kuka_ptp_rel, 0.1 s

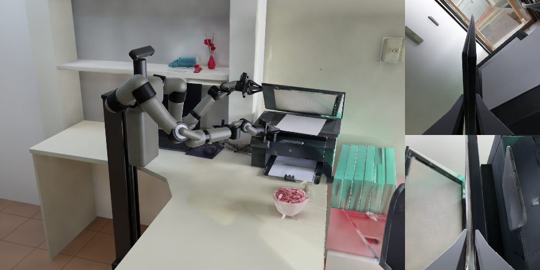R joints -31 -11 -49 -66 115 -8 4, 586 253 244, 71 69 -10, -8 -7 -99, 8. L joints 11 11 51 -143 -18 17 -56, 456 440 397, 100 6 -6, 0 -70 -71, 11. Camera 899 -1577 884, -34 88 -34, 93 36 0

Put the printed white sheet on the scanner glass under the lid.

R: PTP_REL {A1 -0.09, A2 -0.45, A3 -0.06, A4 0.63, A5 -0.08, A6 0.16, A7 -0.01}
R: GRIP(0.0)
L: GRIP(0.0)
